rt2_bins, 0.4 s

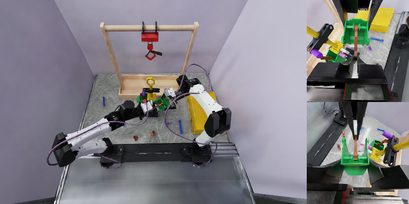R 243 -70 247, -25 87 -42, 90 37 23, 70. L 207 20 234, 45 -82 -34, -89 -40 -21, 10. Camera -184 0 968, 53 -1 -85, -1 -100 0

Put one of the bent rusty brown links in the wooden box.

0 128 128 128 128 128 128 170 126 129 140 147 136 133 255
